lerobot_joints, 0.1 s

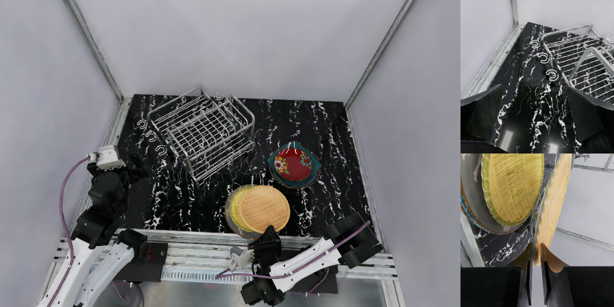R joints 117 82 40 -75 60 31, 75 -152 131, 88 21 -43, 42 10 90, 6. L joints -20 26 41 -26 -35 -11, 228 322 290, 95 26 -16, 27 -96 8, 87. Camera -144 -25 994, 51 2 -86, 5 -100 1
{"right_j1.pos": 117.3, "right_j2.pos": 82.1, "right_j3.pos": 39.6, "right_j4.pos": -74.7, "right_j5.pos": 59.9, "right_j6.pos": 30.6, "right_grip.pos": 7, "left_j1.pos": -20.3, "left_j2.pos": 26.0, "left_j3.pos": 40.7, "left_j4.pos": -26.2, "left_j5.pos": -34.6, "left_j6.pos": -11.2, "left_grip.pos": 100}

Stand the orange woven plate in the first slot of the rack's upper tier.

{"right_j1.pos": 117.3, "right_j2.pos": 82.2, "right_j3.pos": 39.7, "right_j4.pos": -74.6, "right_j5.pos": 65.5, "right_j6.pos": 29.6, "right_grip.pos": 0, "left_j1.pos": -20.3, "left_j2.pos": 26.0, "left_j3.pos": 40.7, "left_j4.pos": -26.2, "left_j5.pos": -34.6, "left_j6.pos": -11.2, "left_grip.pos": 100}
